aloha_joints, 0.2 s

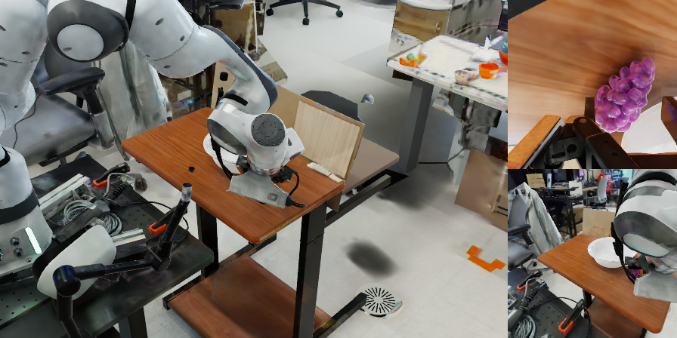R joints -58 35 30 -120 46 150 -106, 562 -202 38, 41 46 -78, -56 81 18, 57. Camera -219 -1028 844, 55 61 -56, 74 -67 0
[-1.011, 0.608, 0.518, -2.100, 0.810, 2.611, -1.855, 0.65]

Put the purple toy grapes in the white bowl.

[-1.002, 0.644, 0.527, -2.093, 0.832, 2.668, -1.865, 0.65]
